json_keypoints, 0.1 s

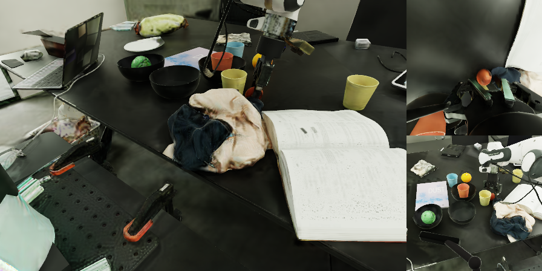R 687 28 26, -30 8 -95, -79 -57 21, 64. Camera 53 -317 378, 60 54 -59, 65 -76 -2
{"arm": {"points": [723.2, 18.4, 139.5, 720.0, 52.0, 17.0, 653.6, 4.1, 34.2]}}

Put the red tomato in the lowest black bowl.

{"arm": {"points": [722.0, 19.7, 136.2, 717.5, 49.2, 14.1, 657.4, 7.0, 29.1]}}
